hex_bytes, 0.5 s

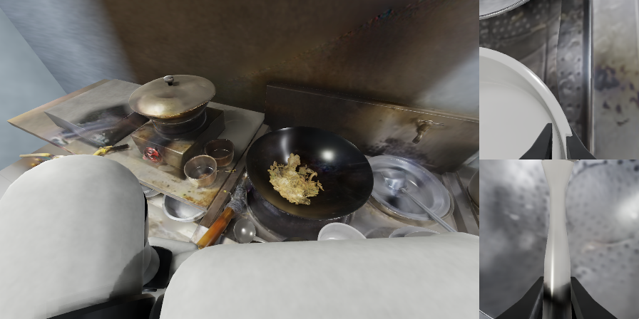R 539 536 16, -4 87 48, 99 -2 11, 16. L 269 556 98, 63 76 -16, -38 12 -92, 7. Base. Camera 678, -2 73 68, 100 3 0

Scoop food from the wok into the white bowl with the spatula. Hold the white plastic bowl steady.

A757D082C8F98517BEFFF67A93660D70B821913FFF800800800
